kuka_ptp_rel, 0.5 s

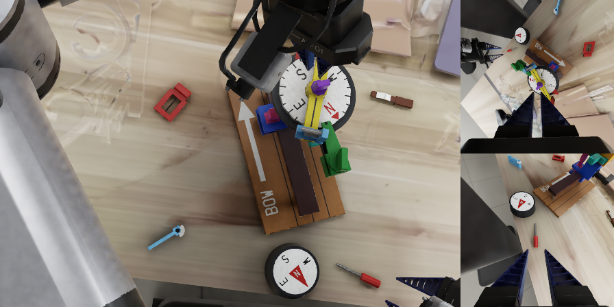R joints 41 -52 30 -139 -28 34 -132, 90 -123 50, 31 56 -77, 93 -36 11, 35. L joints -84 55 -65 -92 110 84 -111, 342 71 247, -27 -24 -93, 54 76 -36, 15. Camera 126 220 847, 17 -10 -98, 9 -99 12

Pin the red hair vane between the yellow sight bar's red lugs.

R: PTP_REL {A1 -6.90, A2 -1.85, A3 3.14, A4 4.69, A5 -6.06, A6 -1.64, A7 -1.82}
R: GRIP(24.3)
L: PTP_REL {A1 0.00, A2 -0.02, A3 0.08, A4 -0.03, A5 -0.06, A6 -0.06, A7 -0.02}
L: GRIP(14.4)
